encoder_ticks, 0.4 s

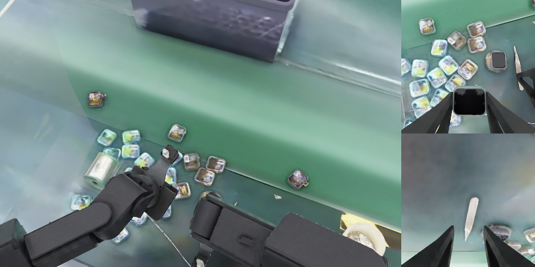R joints -68 -10 104 -63 43 70 -11, 450 101 34, 26 -1 -97, 4 100 0, 38. L joints 25 -42 -42 105 46 25 -62, 452 233 104, 52 -15 -84, -28 -96 1, 42. Camera 108 7 1054, 46 19 -87, 39 -92 0
1275,1939,3231,1330,2541,2842,1918,38,2333,1568,1567,3241,2568,2328,1341,42

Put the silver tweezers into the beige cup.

1277,1937,3239,1335,2543,2834,1911,39,2333,1568,1567,3241,2568,2329,1341,31
